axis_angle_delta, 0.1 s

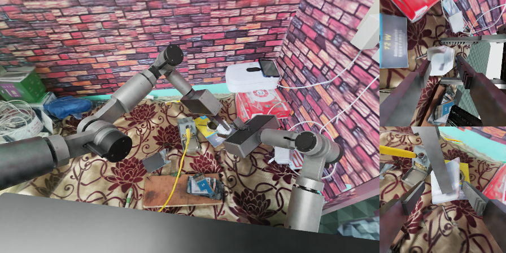R 563 -77 147, 57 47 -68, 70 -70 10, 54. L 573 -66 154, -17 -71 -69, -59 -49 64, 33. Base. Head 7 52. Camera 145 7 687, 61 8 -79, 12 -99 0

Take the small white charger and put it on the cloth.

right position: 0.0 0.0 0.0; gripper: 5.8
left position: 0.0 0.0 0.0; rotation: -0.50 -0.77 0.40 0.1; gripper: 0.6
base: 0.0 0.0 0.0
head: 0.0 -0.1
